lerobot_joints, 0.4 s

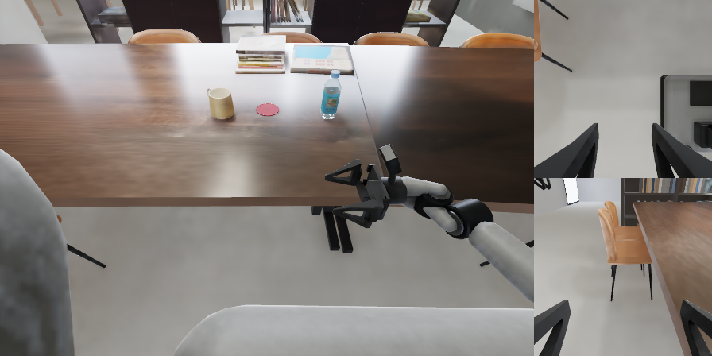R joints 9 51 -7 -117 38 -6 -73, 423 -74 136, -3 100 -5, 100 3 0, 89. L joints -72 152 -95 -121 53 16 -39, 99 496 212, 46 1 -89, 0 -100 -1, 41. Torso joints 569. Base. Camera 64 60 552, 69 1 -72, 1 -100 0
{"right_j1.pos": 9.0, "right_j2.pos": 51.3, "right_j3.pos": -7.2, "right_j4.pos": -117.4, "right_j5.pos": 37.6, "right_j6.pos": -6.3, "right_j7.pos": -73.3, "right_grip.pos": 99, "left_j1.pos": -71.6, "left_j2.pos": 151.9, "left_j3.pos": -95.5, "left_j4.pos": -121.3, "left_j5.pos": 52.7, "left_j6.pos": 15.8, "left_j7.pos": -38.8, "left_grip.pos": 46, "t1.pos": 569.5, "forward.pos": 0.0, "left.pos": 0.0, "turn_left.pos": 0.0}

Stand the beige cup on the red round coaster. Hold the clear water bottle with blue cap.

{"right_j1.pos": 9.0, "right_j2.pos": 51.3, "right_j3.pos": -7.2, "right_j4.pos": -117.4, "right_j5.pos": 37.6, "right_j6.pos": -6.3, "right_j7.pos": -73.3, "right_grip.pos": 99, "left_j1.pos": -71.6, "left_j2.pos": 151.9, "left_j3.pos": -95.5, "left_j4.pos": -121.3, "left_j5.pos": 52.7, "left_j6.pos": 15.8, "left_j7.pos": -38.8, "left_grip.pos": 47, "t1.pos": 569.5, "forward.pos": 18.3, "left.pos": 0.2, "turn_left.pos": -1.1}
